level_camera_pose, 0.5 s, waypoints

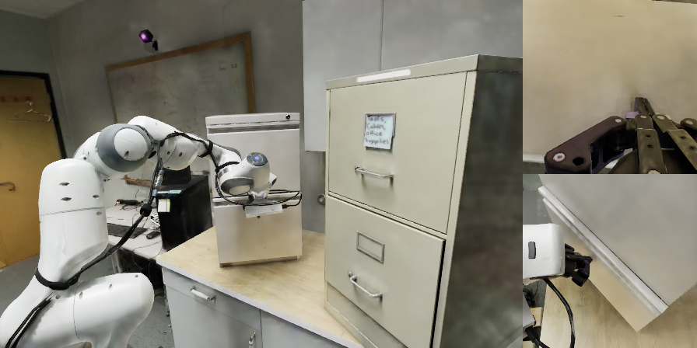R -33 432 1062, -3 81 59, -99 4 -12, 0. Camera 698, -1 23 97, 100 5 0
R492608515497581559401504488000

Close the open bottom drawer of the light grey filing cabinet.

R490609521494581558401500490000
